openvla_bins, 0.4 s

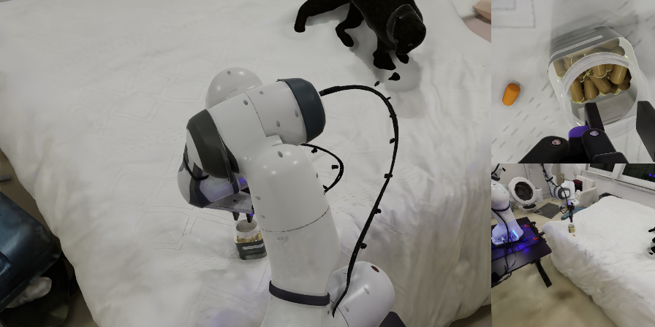R -5 124 1824, 16 66 74, -95 -11 31, 29. Camera 1454, 0 -74 -68

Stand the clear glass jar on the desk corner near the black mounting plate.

126 116 123 95 110 111 212
